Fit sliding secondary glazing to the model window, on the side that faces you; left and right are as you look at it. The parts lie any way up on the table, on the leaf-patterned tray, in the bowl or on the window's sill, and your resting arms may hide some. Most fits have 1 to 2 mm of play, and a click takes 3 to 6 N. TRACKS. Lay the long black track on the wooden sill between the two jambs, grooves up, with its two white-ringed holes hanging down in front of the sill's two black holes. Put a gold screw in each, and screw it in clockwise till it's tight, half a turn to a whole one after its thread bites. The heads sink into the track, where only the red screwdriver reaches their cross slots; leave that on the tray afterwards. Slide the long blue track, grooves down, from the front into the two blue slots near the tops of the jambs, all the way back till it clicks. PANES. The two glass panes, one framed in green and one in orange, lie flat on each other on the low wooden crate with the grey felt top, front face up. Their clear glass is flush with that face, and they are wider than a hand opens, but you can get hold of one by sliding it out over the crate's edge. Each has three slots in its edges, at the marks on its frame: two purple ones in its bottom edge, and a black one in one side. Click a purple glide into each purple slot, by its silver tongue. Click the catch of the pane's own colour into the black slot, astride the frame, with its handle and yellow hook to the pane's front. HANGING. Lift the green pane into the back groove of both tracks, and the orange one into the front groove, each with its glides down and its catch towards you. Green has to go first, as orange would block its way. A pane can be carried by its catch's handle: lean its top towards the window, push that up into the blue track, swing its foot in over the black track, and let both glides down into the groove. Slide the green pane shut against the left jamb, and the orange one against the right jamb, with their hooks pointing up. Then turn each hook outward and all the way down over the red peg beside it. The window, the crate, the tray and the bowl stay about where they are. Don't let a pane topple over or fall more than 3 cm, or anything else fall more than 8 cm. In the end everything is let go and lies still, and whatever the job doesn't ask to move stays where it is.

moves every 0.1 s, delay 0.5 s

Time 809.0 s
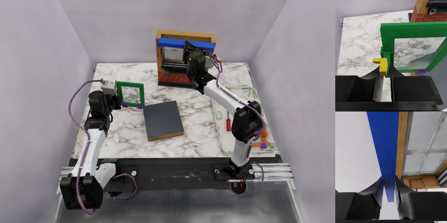C560 R527649432511503599496600497021 L440685379514533593599499485012

R500493499
R500493499
R500494499
R501494499
R501494499
R501494499
R500494499
R500494499
R501496501
R503497502501501501490
R503500503500501500490
R502502503
R502504504
R502505505499502499490
R502506505
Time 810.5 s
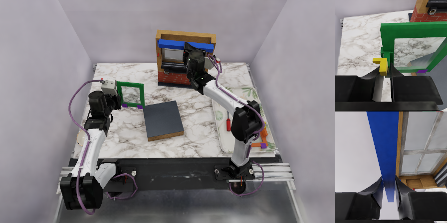C560 R527650432511504599496600496021 L440685379514533593599499485012

R502505505
R502506505
R502506505
R502506505
R502506505
R502506504
R502507504
R501506502
R501503501
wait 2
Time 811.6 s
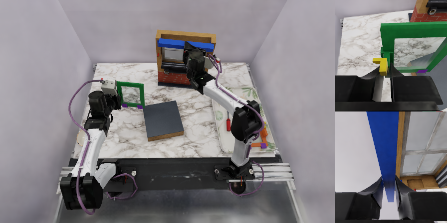C560 R527650433511503599496600497021 L440685379514533593599499485012

hold
R498500499
R496501498500498500490
R496501498
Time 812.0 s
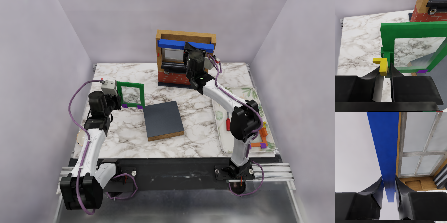C560 R527652433512504599497600496021 L440685379514533593599499485012

R496501498
R496501498
R496501498
R497501498
R497501498
R498501498
R499501498
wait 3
R500497499
R500497499
R501497499
R501497499
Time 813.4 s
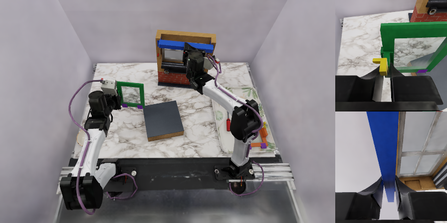C560 R527652433512505599497600496021 L440685379514533593599499485012

R501497499
R501497499
R501497499
R501498499
R501497499
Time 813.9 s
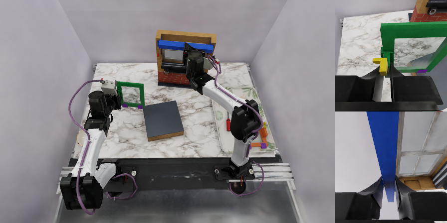C560 R527653433512505599497600496021 L440685379514533593599499485012

R501497499
R501497499
R500498499
R500498499
R500498499
R501498499
R501498500
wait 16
R500501501499501499490
R500502501
R499503502
R499505503
R499506503
R499507504498500499490
R499509504
R498510504
R497512505497500498490
R497513505497500498490
R497515506497500498490
R497515506497500498490
R496517506497500498490
R496518507496500498490
R495520507496500498490
R495521508496500497490
R495521508496500498490
R495521508496500498490
R495521508496500498490
R495521508496500498490
R495521508496500498490
R496519507496500498490
R497516506497500498490
R498508503
hold
R499496500
R500496500
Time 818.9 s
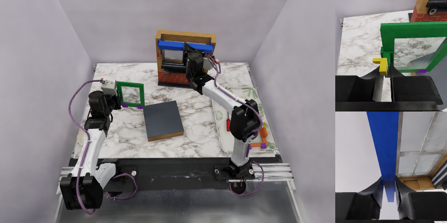C560 R526655434512506599498600494021 L440685379514533593599499485012

R500497500
R500497500
R500498500
hold
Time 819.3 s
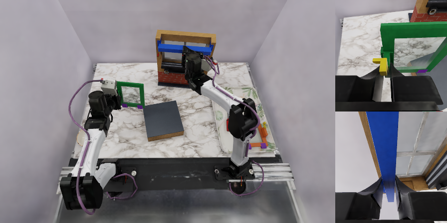C560 R526659435512508599499600492021 L440685379514533593599499485012

hold
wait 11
R501500501
R502500502
R502499503
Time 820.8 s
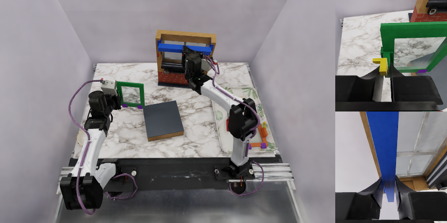C560 R526658435512508599499600492021 L440685379514533593599499485012

R502498503
R502498503
R502498503
R503499503
R503499503
R503499503
R503500503
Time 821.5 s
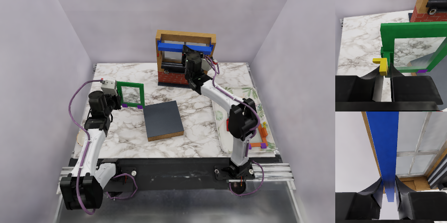C560 R526657435512507599499600493021 L440685379514533593599499485012

R503500503
R503500503
R502500503
R503500503
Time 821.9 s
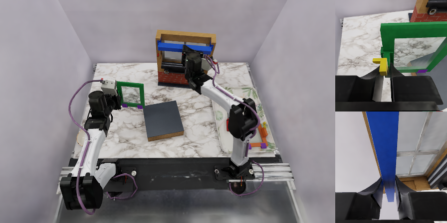C560 R526657435511508599499600493021 L440685379514533593599499485012

R502497501
R501495500501500501490
R502493499
R502493497
R502493496501500501490
R502491495
R503489493
R503487492502500502490
